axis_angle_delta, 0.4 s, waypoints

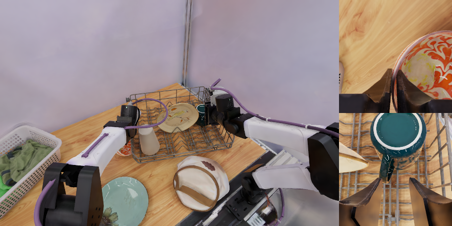R 321 -386 129, 81 -36 -46, -40 -91 1, 32. L 487 13 94, 76 1 -65, -50 -63 -59, 6. Camera -47 89 684, 60 -41 -68, -57 -82 0

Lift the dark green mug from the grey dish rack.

right position: 0.0 0.0 0.0; gripper: 3.2
left position: -0.6 5.5 3.3; rotation: -0.76 0.64 0.02 3.8; gripper: 0.0
